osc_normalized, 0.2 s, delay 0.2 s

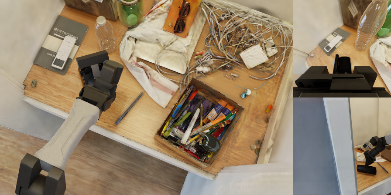R 545 111 66, 39 63 -67, 74 -65 -19, 25. Camera 360 -186 1007, 23 11 -97, 45 -89 0

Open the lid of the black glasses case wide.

[-0.001, 0.003, -0.001, 0.000, 0.000, 0.000, 0.31]
